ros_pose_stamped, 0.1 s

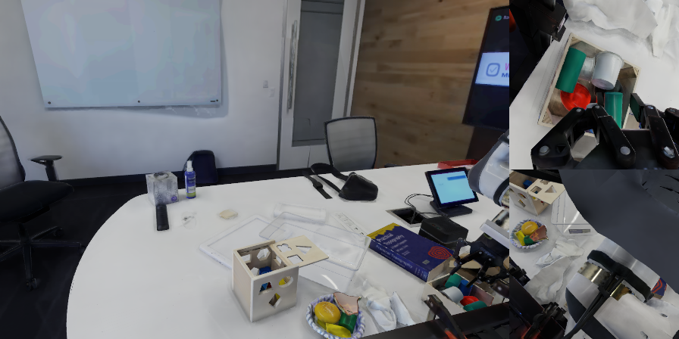R 326 -160 97, 14 46 -88, 84 41 35, 41. Camera -147 609 661, 90 -28 -35, -29 -96 3
pose: {position: {x: 0.3260, y: -0.1604, z: 0.0967}, orientation: {x: -0.485, y: -0.839, z: -0.240, w: 0.057}}
gripper: {position: 0.0410}

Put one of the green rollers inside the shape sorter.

pose: {position: {x: 0.3328, y: -0.1572, z: 0.0792}, orientation: {x: -0.492, y: -0.836, z: -0.238, w: 0.049}}
gripper: {position: 0.0403}
